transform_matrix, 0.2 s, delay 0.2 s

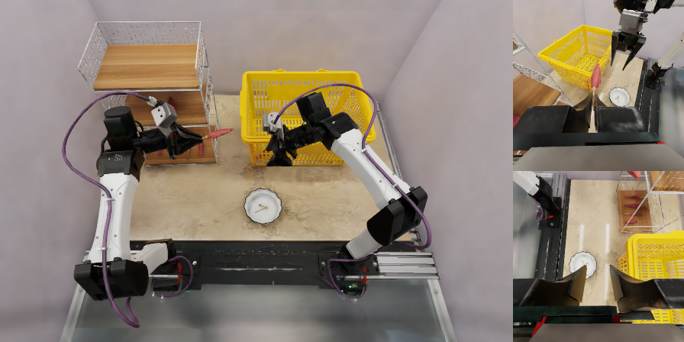R 273 -27 265, -2 84 -54, 100 4 2, 51. L 279 178 343, 44 -88 -16, -89 -45 3, 5. Camera -162 17 957, 48 -1 -88, 0 -100 1
right matrix: -0.036 0.999 -0.024 0.273 0.540 0.039 0.841 -0.027 0.841 0.017 -0.541 0.265; gripper: 0.051
left matrix: 0.099 -0.893 0.438 0.279 -0.127 -0.448 -0.885 0.178 0.987 0.031 -0.158 0.343; gripper: 0.005

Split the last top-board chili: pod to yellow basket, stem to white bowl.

right matrix: -0.032 0.996 -0.081 0.260 0.528 0.085 0.845 -0.006 0.848 -0.016 -0.529 0.269; gripper: 0.052
left matrix: 0.064 -0.966 0.250 0.259 -0.164 -0.257 -0.952 0.137 0.984 0.020 -0.175 0.296; gripper: 0.002
